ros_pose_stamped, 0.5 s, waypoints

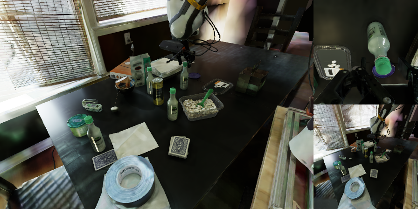R 594 -277 154, -4 -28 -96, 99 -14 0, 60. Camera 186 503 520, 51 -63 -59, -80 -60 -5
pose: {position: {x: 0.5941, y: -0.2770, z: 0.1543}, orientation: {x: 0.746, y: 0.651, z: -0.107, w: 0.091}}
gripper: {position: 0.0597}

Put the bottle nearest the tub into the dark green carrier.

pose: {position: {x: 0.5947, y: -0.2774, z: 0.1549}, orientation: {x: 0.747, y: 0.650, z: -0.107, w: 0.092}}
gripper: {position: 0.0204}
